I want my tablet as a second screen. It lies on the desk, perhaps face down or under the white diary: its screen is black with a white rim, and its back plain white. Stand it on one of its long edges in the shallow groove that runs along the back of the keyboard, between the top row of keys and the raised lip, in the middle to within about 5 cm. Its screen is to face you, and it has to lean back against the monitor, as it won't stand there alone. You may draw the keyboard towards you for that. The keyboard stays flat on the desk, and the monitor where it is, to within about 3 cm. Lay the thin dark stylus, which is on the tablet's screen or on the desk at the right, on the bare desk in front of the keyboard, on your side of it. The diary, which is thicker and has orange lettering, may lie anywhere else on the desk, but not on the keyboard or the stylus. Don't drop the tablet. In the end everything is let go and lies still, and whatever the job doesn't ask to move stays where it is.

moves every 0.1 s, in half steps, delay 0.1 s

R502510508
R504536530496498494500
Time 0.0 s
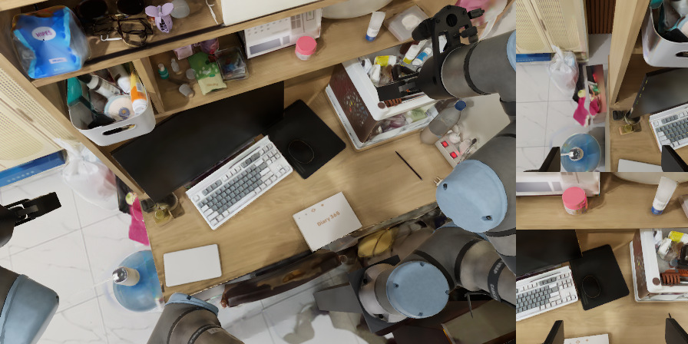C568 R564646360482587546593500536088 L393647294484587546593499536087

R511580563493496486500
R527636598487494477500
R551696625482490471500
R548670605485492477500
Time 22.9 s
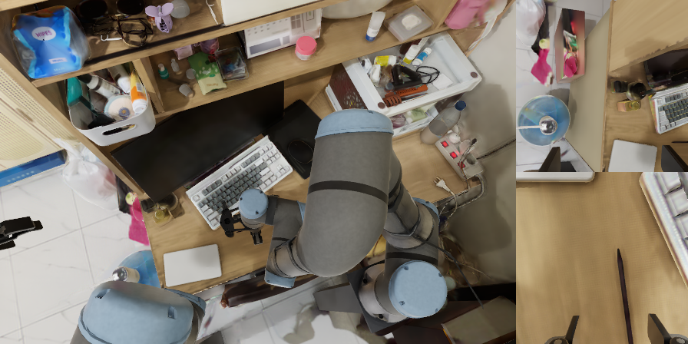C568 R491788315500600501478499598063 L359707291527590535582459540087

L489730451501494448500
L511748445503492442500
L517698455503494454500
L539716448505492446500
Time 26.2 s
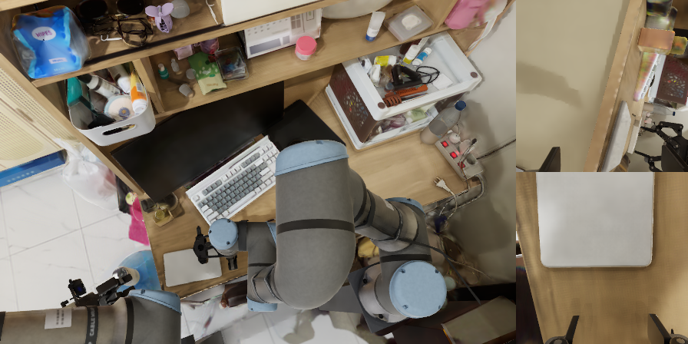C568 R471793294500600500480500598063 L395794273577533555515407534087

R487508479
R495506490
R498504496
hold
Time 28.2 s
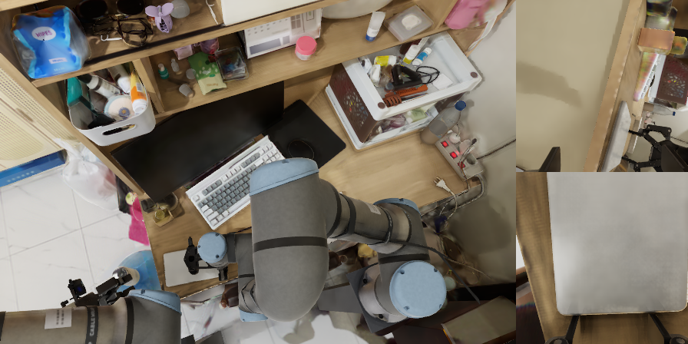C568 R464800288500600501484500599063 L395794273577533555515407534087

R463500474500518500500
R463500474500520500500
R462500472500522500500
R463500474500522500500
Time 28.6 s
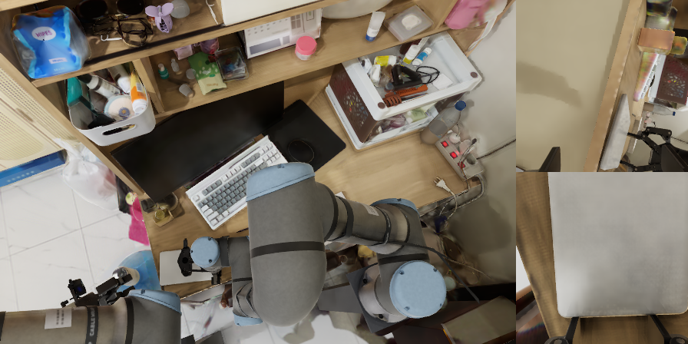C568 R460800285500600501492499600063 L395794273577533555515407534087

R461500474500524500500
R461498474500524500500
R459498474500524500500
R459498476500524500500
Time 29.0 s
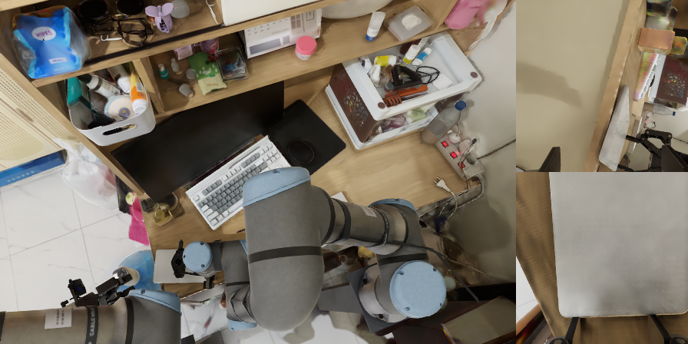C568 R455800282500600501502499600063 L395794273577533555515407534087

R459500478500524500500
R457500478500524500500
R455500479500524500500
R457500480500524500500
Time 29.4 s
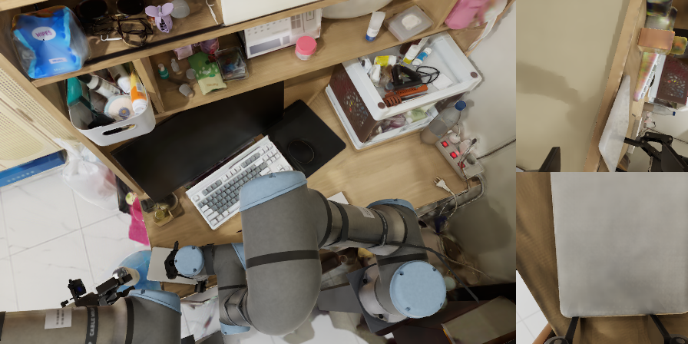C568 R450800280501600500512499599063 L395794273577533555515407534087

R457500482500524500500
R457500482500524500500
R455500483500524500500
R457500484500522500500
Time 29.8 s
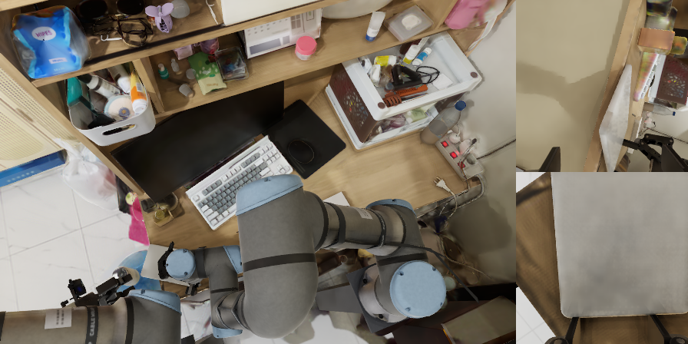C568 R445800278501600500522499598063 L395794273577533555515407534087

R455500485500524500500
R455500485500526500500
R453500485500526500500
R461500488500524500500
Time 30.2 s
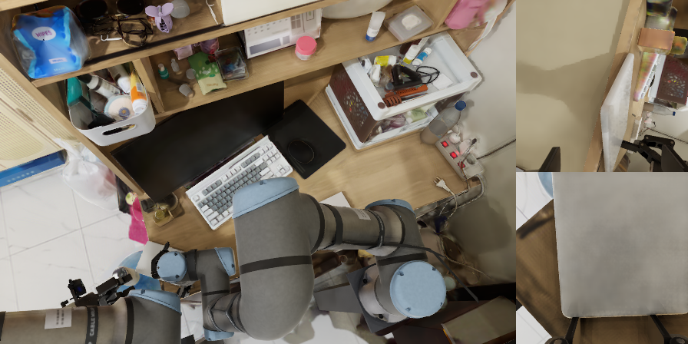C568 R440800276501600500532499595063 L395794273577533555515407534087

R468500490500516500500
R476500495500510500500
R488496495
R498492496
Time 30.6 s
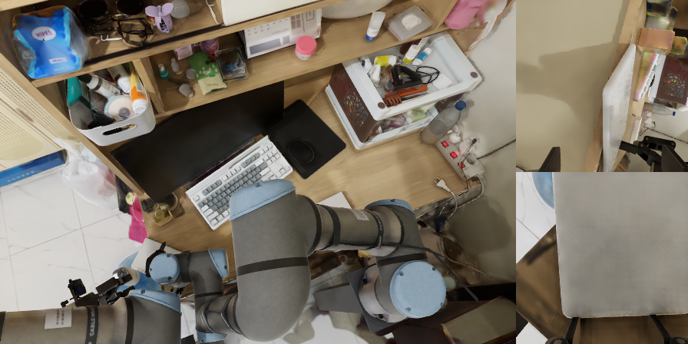C568 R436800275501600500538499593063 L395794273577533555515407534087

R504480494
R508468494
R526432509
R543402524
